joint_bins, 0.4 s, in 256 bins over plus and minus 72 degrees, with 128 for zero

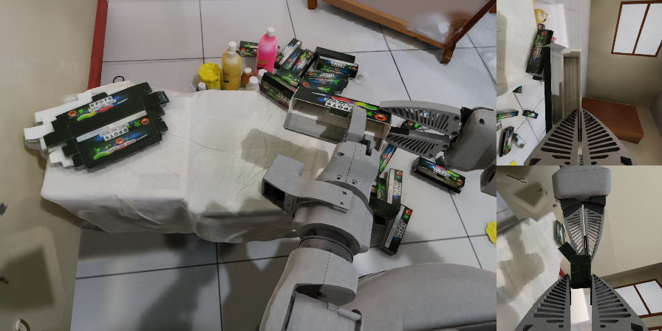R joints -27 -40 -50 -91 -32 22 4, 570 106 504, 50 86 -14, 33 -4 94, 36. L joints 62 -7 -26 -116 -117 50 42, 570 161 520, 84 -49 -23, 26 0 97, 3. Camera 318 392 908, 42 -10 -90, -12 -99 6

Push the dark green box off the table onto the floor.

128 128 128 128 128 128 128 55 129 130 129 127 127 126 127 37
